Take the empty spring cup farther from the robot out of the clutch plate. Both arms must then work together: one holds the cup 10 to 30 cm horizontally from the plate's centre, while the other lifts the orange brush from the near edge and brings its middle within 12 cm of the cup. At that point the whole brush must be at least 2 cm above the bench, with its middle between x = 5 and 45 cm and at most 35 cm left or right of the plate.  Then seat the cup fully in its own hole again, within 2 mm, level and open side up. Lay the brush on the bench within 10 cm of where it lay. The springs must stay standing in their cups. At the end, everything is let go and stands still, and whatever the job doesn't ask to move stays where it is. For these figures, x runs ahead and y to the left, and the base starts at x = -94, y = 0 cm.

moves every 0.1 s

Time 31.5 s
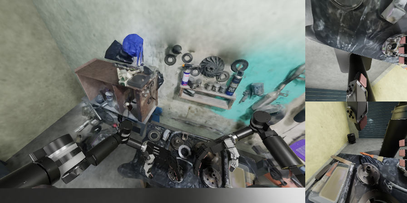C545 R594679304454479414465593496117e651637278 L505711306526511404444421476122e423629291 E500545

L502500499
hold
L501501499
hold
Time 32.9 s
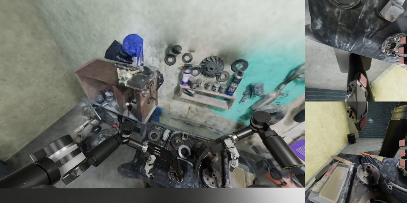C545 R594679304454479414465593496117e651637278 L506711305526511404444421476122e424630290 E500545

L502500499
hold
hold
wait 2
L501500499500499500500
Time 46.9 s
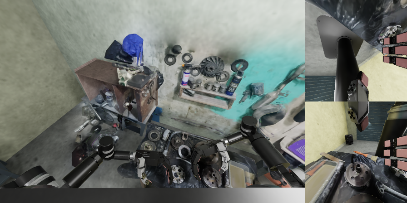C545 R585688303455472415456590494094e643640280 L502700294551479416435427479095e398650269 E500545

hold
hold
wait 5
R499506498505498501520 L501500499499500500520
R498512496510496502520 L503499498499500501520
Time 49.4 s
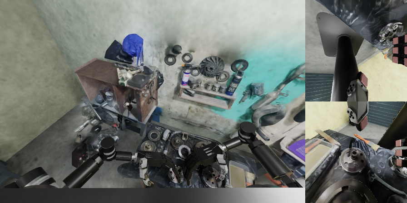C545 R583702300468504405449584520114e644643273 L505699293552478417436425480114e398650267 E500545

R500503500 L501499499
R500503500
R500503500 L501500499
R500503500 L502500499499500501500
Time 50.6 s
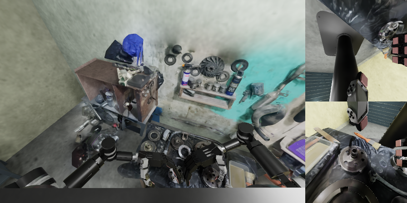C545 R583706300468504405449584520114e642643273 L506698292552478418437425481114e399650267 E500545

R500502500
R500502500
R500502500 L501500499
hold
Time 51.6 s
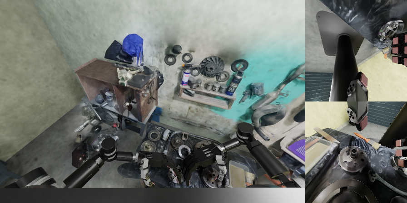C545 R583705300469504405449584520114e642643273 L506698292552478418437425481114e399650267 E500545

R498499500
R498499500
hold
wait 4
R499501499500502501500 L502504501498498500500
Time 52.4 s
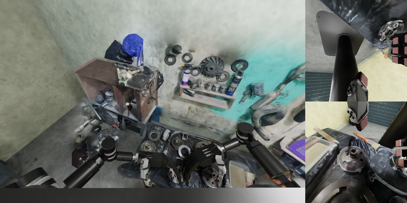C545 R582705300468504405449584521114e642643273 L506698292553477418437424481114e399650267 E500545

R499502498499503502500 L503507501498497500500
R500502497498502502500 L503506500499498499500
R499501498499502501500 L503506500498499499500
R499501498499502501500 L503505501498498500500
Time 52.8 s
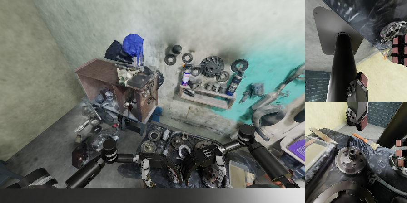C545 R581706299464501407448583521114e643644271 L508701292555475420437424481114e401650266 E500545

R500501498499502501500 L503505501
R499501498499502501500 L503505500499499499500
L502502501
L500502500
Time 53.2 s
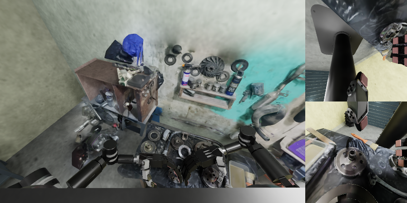C545 R581706298463500407447582521114e643644270 L509703292556474421437425481114e402650266 E500545

R500500499499501500500 L500504500
R499501499499502501500 L500504500
R500501499 L500503500
R500500498499501500500 L500502501
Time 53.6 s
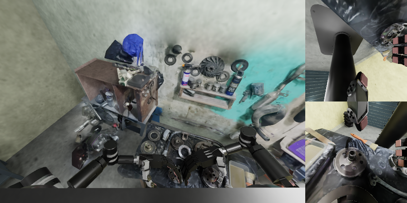C545 R581706298461499408447582521114e643645270 L509705292556474421437425481114e403650267 E500545

R499500499499501500500 L500502501
R500501499499501501500 L500502500
L500502500
R499500499499501500500 L500502500
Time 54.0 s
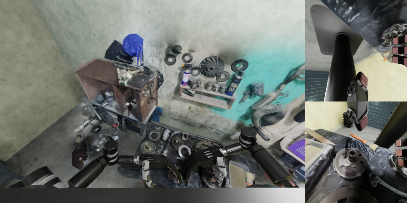C545 R581707297460497408447582521114e643645269 L509706292556474421437425481114e404649267 E500545

L500502500
R500500499499501501500 L500502500
R500500499 L500502501
R499501499 L500502501
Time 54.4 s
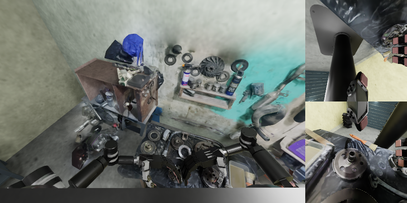C545 R581707297459496409446582521114e643645269 L509707292556474421437425481114e405649268 E500545

R499501499499502500500 L501502500
L500502500
L500501500
R500500499499501501500 L500502500
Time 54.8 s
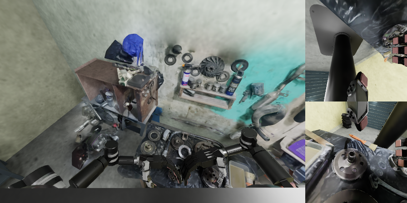C545 R580707297458495410447582521114e643645268 L509708292556474421437425481114e405649268 E500545

hold
hold
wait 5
R500501500 L501501501
R500503500 L501502501
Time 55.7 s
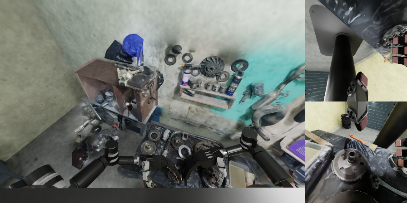C545 R581707297457495410446582521114e643645268 L509708292556474421437425481114e406648269 E500545

R500503499 L500502500
R500502500 L500502500
R500502500 L501502500
R499502500 L500502500
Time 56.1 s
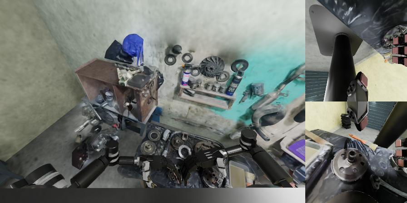C545 R581708297457495410446582521114e643645268 L509709292556474421437425481114e407648270 E500545

R500502500 L500502500
R500503500
hold
hold
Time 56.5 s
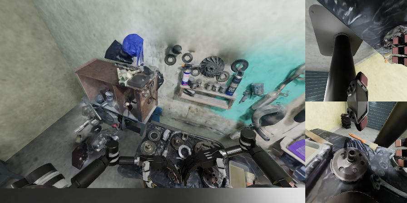C545 R579712298457494410446582521114e641648270 L508713294555474421437425481114e406650272 E500545

R500502500
R500503500
R500502500
R500502500
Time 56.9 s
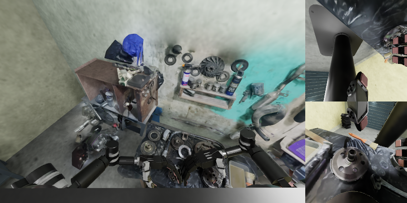C545 R580710296457494410446582521114e642645269 L509710292556474421437425481114e407648270 E500545

R500502500
hold
hold
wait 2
L501500500
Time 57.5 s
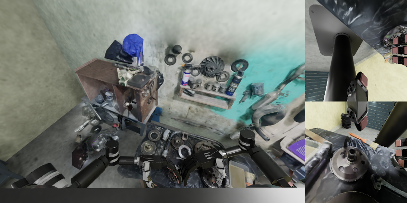C545 R580710296457494410446582521114e642645269 L509710292556474421437425481114e407648270 E500545

L501500501
L501500501
L502500500
L502500500
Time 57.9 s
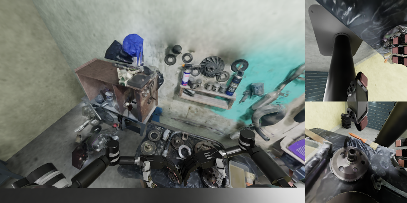C545 R580710296457494410446582521114e642645269 L509710293556473421437425481114e408647270 E500545

L502500501
hold
hold
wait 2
R500495500e500495499 L501496500e500495499
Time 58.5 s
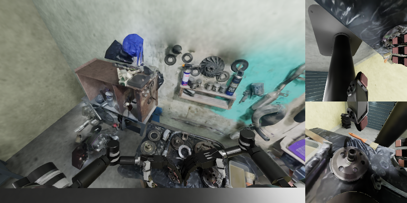C545 R580710296457494410446582521114e642645269 L510710293556473421437425481114e409647271 E500545

R500495500e500495499 L500496500e500495499
R500498500e500497499 L500497500e500497499
Re500499500 Le500499499
Re500499499 Le499499500
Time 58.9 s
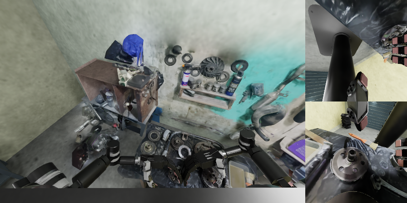C545 R580710296457495410446582521114e642645269 L510709293556473421437425481114e409647271 E500545

Re500499499 Le499499500
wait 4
R499499500
R498498500
R498498499
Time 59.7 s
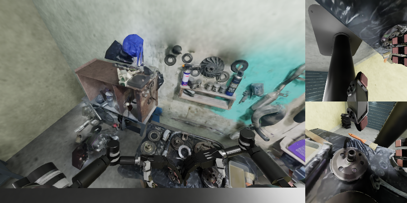C545 R580710296457495410446582521114e642645269 L510709293556473421437425481114e409647271 E500545

R498498499
hold
hold
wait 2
R500492500e500493499 L500493500e499493499
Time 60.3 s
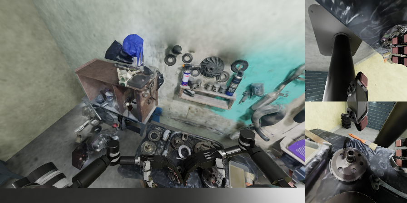C545 R580709296457495410446582521114e642645269 L510709293556473421437425481114e409646271 E500545

R500485500e500486499 L500485500e499486499
R500483500e500482500 L500482500e500482499
R500484500e500483500 L500484500e500483499
R500490500e500490499 L500491499e500490499
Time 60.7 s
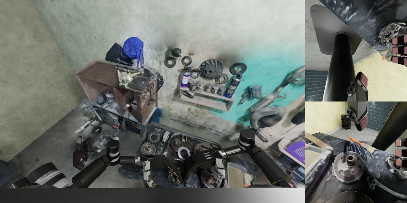C545 R578710297456494410446582521114e639646269 L508710294555474421437425481114e406647272 E500545

R500497500e500496499 L500497499e500497499
Re500499500 Le500499500
Re500499500 Le500499500
Re500499500 Le500498500
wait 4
B500506500
B499510500
B499515500
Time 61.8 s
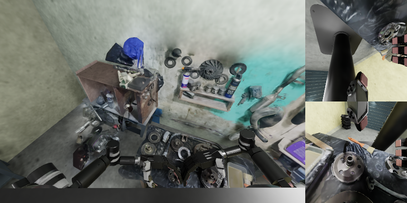C546 R579713292457494410446582521114e641649264 L510713289556474421437425481114e408651266 E500545

B497519500
B496521500
B495521500
B495521500
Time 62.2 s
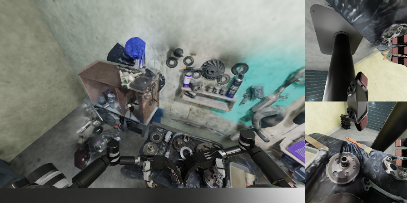C546 R580712293456494410446582521114e642648265 L510712290555474421437425481114e409650269 E500545

B495521500
B495521500
B495521500
B495522500
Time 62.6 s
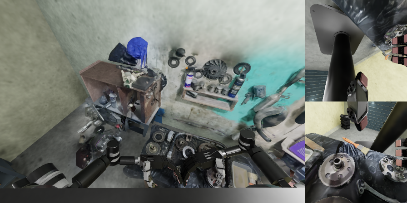C545 R580710295456494410446582521114e641646267 L510710292555474421437425481114e408648271 E500545

B495522500
B495522500
B495522500
B495521500
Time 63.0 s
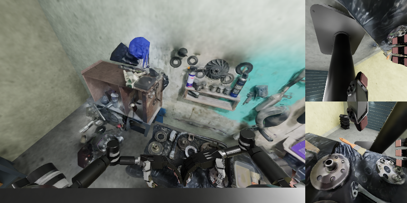C545 R579712296457494410446582521114e641648268 L509712292556474421437425481114e408650270 E500545

B496521500
B496521500
B496521500
B495521500
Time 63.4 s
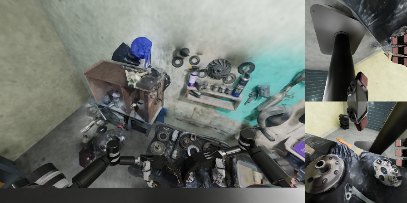C545 R579710294457494410446582521114e641646267 L509710291555474421437425481114e408647270 E500545

B495521500
B495521500
B495522500
B495522500
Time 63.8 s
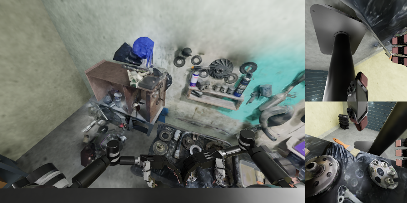C545 R578712294457494410446582521114e640648266 L508712290556474421437425481114e407650268 E500545

B495522500
B495522500
B495521500
B495521500
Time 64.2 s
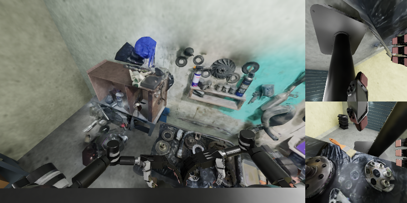C545 R581712291457494410446582521114e643648263 L511712288556474421437425481114e410650266 E500545

B495521500
B495521500
B495521500
B496517500
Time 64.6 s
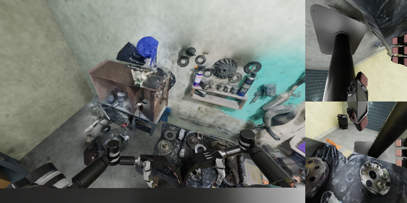C545 R580712295457494410446582521114e643648267 L511712292556474421437425481114e409650270 E500545

B497512500
B498507500
hold
hold
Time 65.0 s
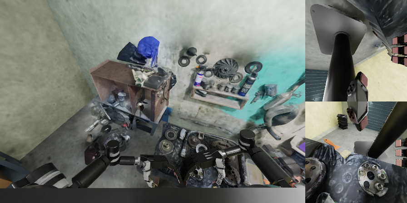C545 R578709295456494410446582521114e640646266 L508709292555474421437425481114e407648271 E500545

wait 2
R500506500e500507499 L500506500e499507499
R500513500e500514499 L500513500e499514499
R500512500e500511499 L500512500e500511500
R500506500e500505500 L500506501e500505500
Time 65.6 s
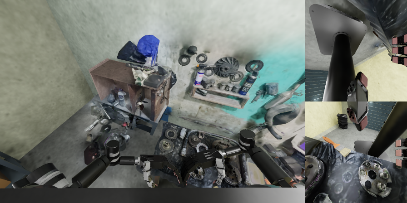C545 R579712293457495410446582521114e641648265 L509712290555473421437425481114e407650268 E500545

R500503500e501503499 L500502501e500503499
R500502500e501504498 L500502500e499505497
R500502500e501505498 L500503500e499507497
R500504500e500504499 L500505500e499505499
